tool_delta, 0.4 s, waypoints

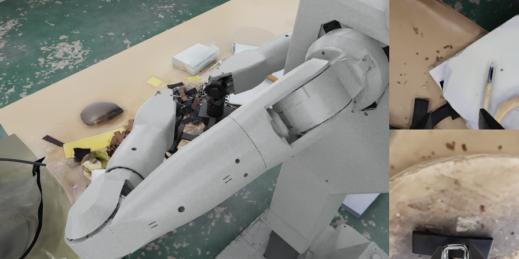R 67 1022 880, -1 100 0, -98 -1 21, 17. L -76 943 716, 0 100 0, -32 0 -95, 32. Camera 1049, 0 76 65, 100 0 0

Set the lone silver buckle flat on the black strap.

R501498500501500500493 L500500500500500500501
